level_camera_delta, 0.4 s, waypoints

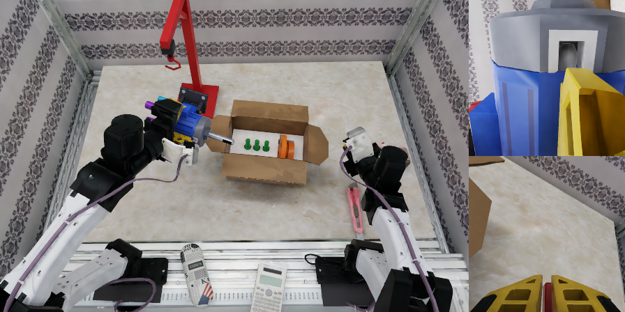R 317 793 484, -13 36 93, 88 -40 27, 5. L -147 640 451, 45 37 82, -18 93 -32, 86. Camera 956, -2 87 49, 100 2 0

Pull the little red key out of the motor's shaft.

R517531541499513517495 L501496501502499499460
